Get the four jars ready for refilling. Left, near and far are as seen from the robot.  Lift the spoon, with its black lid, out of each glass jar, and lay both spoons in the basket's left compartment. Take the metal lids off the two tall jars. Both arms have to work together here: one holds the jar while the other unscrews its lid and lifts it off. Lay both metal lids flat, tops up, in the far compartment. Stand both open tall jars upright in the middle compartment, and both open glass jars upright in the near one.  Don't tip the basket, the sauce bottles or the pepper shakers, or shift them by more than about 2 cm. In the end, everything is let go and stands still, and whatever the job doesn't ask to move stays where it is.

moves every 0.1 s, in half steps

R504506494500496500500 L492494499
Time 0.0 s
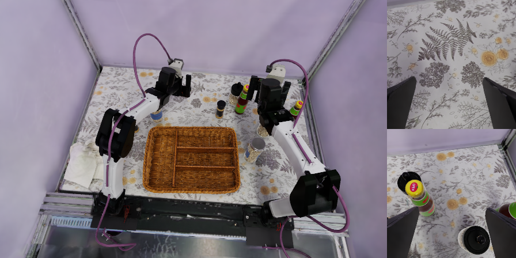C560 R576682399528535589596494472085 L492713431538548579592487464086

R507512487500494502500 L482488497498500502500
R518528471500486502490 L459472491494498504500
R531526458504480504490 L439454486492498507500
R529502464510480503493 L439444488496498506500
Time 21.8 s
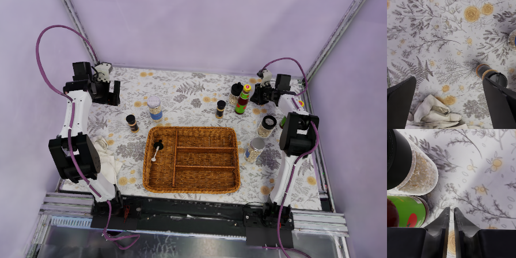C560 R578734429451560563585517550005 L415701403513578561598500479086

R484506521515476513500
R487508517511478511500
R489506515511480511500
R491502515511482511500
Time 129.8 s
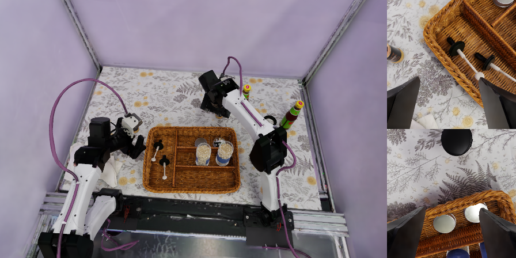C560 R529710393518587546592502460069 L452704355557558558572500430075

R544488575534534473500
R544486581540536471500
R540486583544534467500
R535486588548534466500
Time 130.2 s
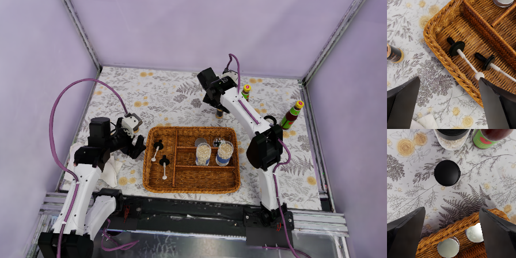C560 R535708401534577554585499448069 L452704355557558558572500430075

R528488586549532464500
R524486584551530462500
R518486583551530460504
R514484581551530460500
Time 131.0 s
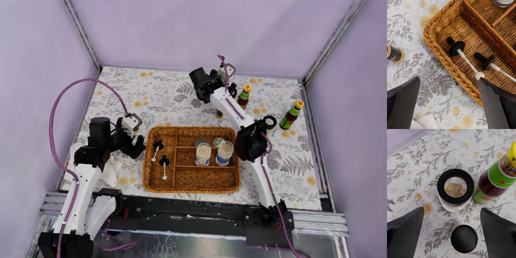C560 R541708420563545563571498430072 L452704355557558558572500430075

R518490531515506485500
R520496531511506487500
R522502526509506487500
R526506524507506487500
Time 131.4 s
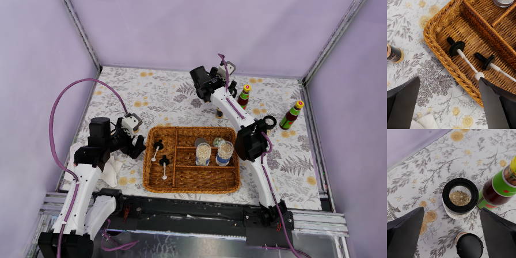C560 R542706424564540565571501430072 L452704355557558558572500430075

R524510522505506488500
R521512518503504488500
R519510519503504488500
R519514519501504488500
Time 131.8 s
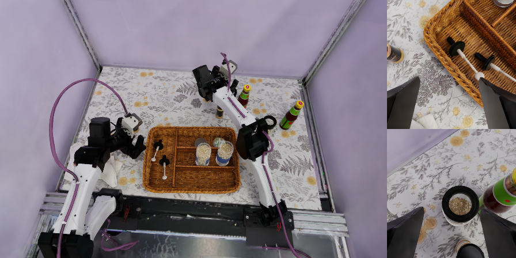C560 R544707426565539565571501429072 L452704355557558558572500430075

R517510515501504490500
R513512511501504490500
R507512508501504490500
R505512508501504492500
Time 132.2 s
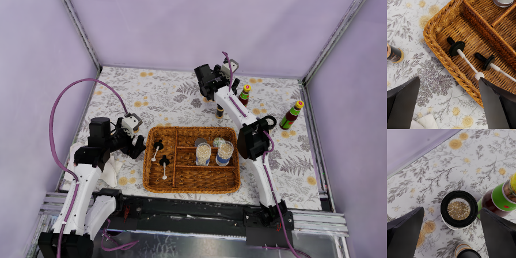C560 R546706427565538565570501429072 L452704355557558558572500430075

R502514506501504492500
R502514506501504492500
R502510506501504492500
R502504504504502494500
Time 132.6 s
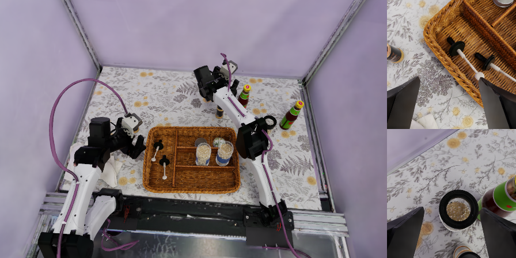C560 R546709427567537564570498428072 L452704355557558558572500430075

R500494504
R498486502
R500490498
R500494494
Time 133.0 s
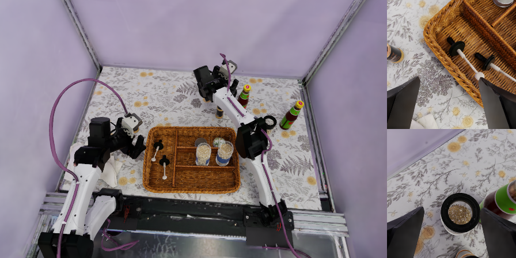C560 R547709428568535564569499428072 L452704355557558558572500430075

R500496494
R500496494
R498488496
R498484498
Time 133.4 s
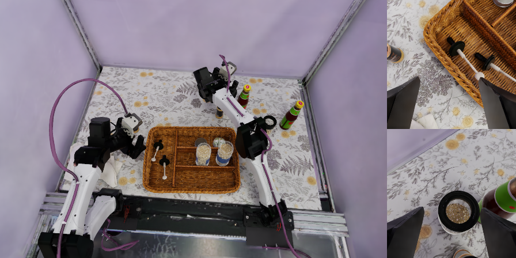C560 R547711428568535564569497428072 L452704355557558558572500430075

R498482498
R498482500
R498486500
R498492500
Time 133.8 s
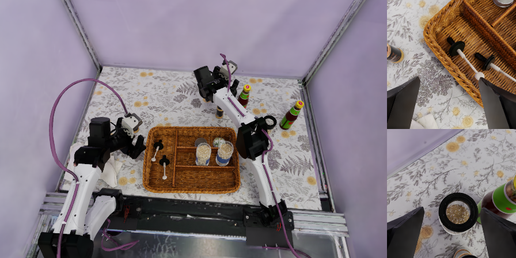C560 R547708428568535564569498428072 L452704355557558558572500430075

hold
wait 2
R502506504
R506510506
R509514507
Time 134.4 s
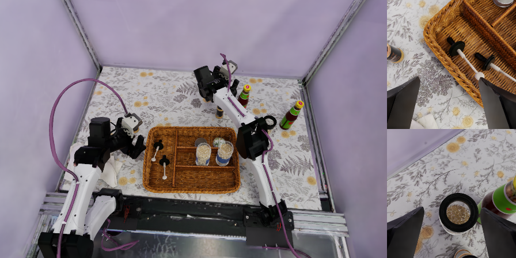C560 R547708428568535565569498428072 L452704355557558558572500430075

R507516508
R511520507
R515520509
R517524507
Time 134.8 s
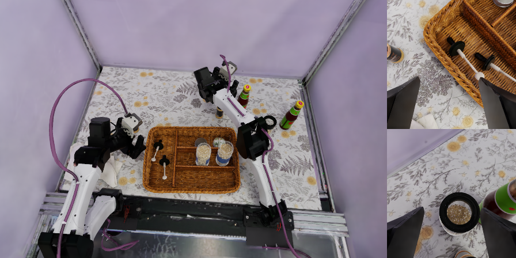C560 R547710428568534565570498428072 L452704355557558558572500430075

R517522509
R517520507
R514518505
R512520503
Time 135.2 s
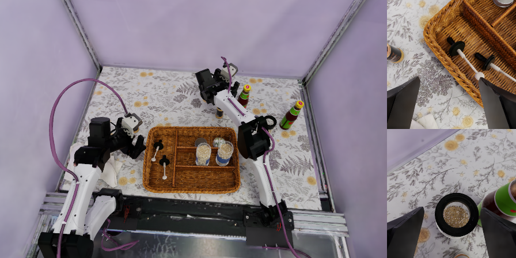C560 R549713428569534564569497428072 L452704355557558558572500430075

R512520503
R508516505
R508512505
R506508506
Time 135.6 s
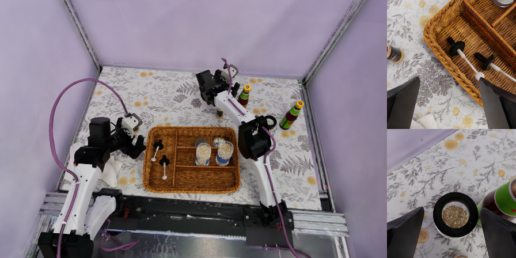C560 R549714428568534565569498428072 L452704355557558558572500430075

R506508506
R508510503
R508510503
R508510503
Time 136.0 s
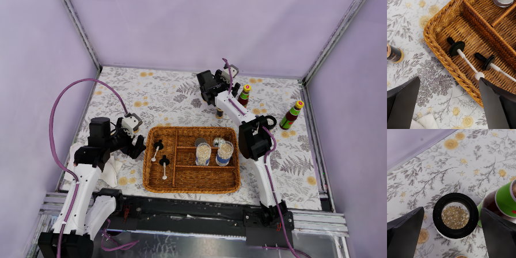C560 R550714428568534565569498428072 L452704355557558558572500430075

R504506502
hold
hold
hold
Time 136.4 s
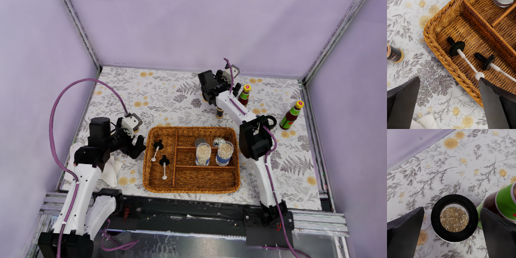C560 R551715429568535565569498428072 L452704355557558558572500430075

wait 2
R498504498
R500512500
R500516500
R500520500
R500516500
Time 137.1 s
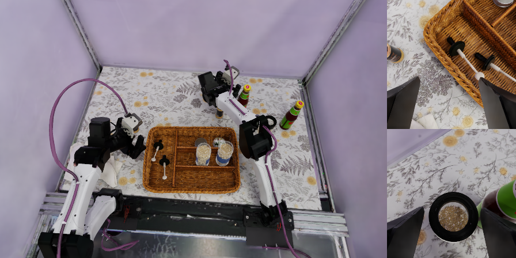C560 R551718428568535564569498428072 L452704355557558558572500430075

R500516502
R500514502
R500514502
R500518502
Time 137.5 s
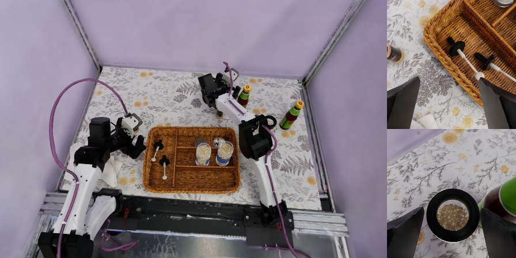C560 R551720428568535564570498428072 L452704355557558558572500430075

R500514502
R500506504
R500504504
R500504502
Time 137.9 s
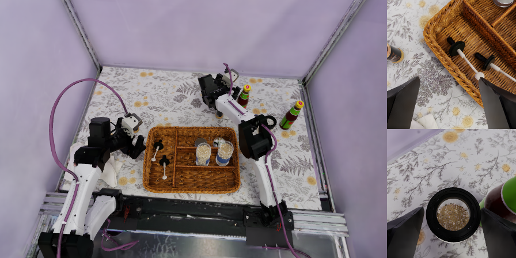C560 R551721428568535565570498428072 L452704355557558558572500430075

R500504502
R500504502
R500504502
R500504500
R500504500
R500504500
R500504500
R500504500
hold
R500504500
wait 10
R500502500498500500460
R500502502498500500460
